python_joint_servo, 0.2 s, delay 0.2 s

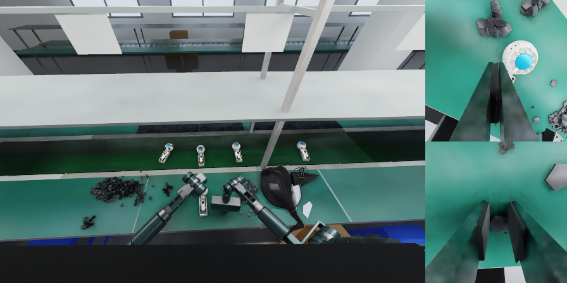R joints -78 99 56 -67 -1 81 41, 393 -67 12, 0 0 -100, -9 -100 0, 17. L joints -88 -112 135 -86 27 90 -83, 463 98 116, 24 1 -97, 63 -76 15, 0. Torso joints 225. Base. Camera 106 -1 894, 69 0 -72, -1 -100 0
right.servo_j([-1.367, 1.730, 0.974, -1.161, -0.013, 1.414, 0.710])
right.gripper.move(0.017)
left.servo_j([-1.531, -1.955, 2.349, -1.496, 0.477, 1.568, -1.453])
left.gripper.move(0.000)
torso.move(0.225)
base.move(0.000, 0.000, 0.000)

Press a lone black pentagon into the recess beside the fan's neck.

right.servo_j([-1.432, 1.660, 0.913, -1.365, -0.008, 1.412, 0.711])
right.gripper.move(0.012)
left.servo_j([-1.580, -1.898, 2.408, -1.475, 0.397, 1.569, -1.532])
base.move(0.000, 0.000, 0.001)
